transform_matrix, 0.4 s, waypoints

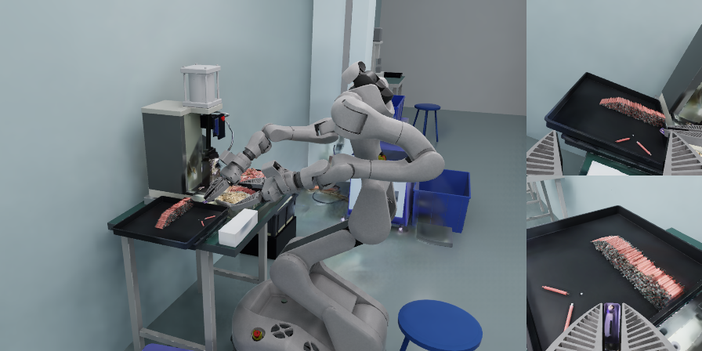R 582 70 63, 45 65 -61, 83 -56 1, 18. L 352 256 180, 93 0 -38, 13 -93 33, 119. Camera -316 1663 825, 35 -87 -34, -93 -38 0
right matrix: 0.337 0.827 0.450 0.582 0.508 -0.563 0.652 0.070 0.793 0.009 -0.610 0.063; gripper: 0.018
left matrix: 0.352 0.134 0.926 0.352 0.355 -0.935 0.000 0.256 0.866 0.329 -0.377 0.180; gripper: 0.119

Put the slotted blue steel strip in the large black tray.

right matrix: 0.345 0.817 0.461 0.600 0.496 -0.576 0.650 0.115 0.797 0.004 -0.604 0.030; gripper: 0.014
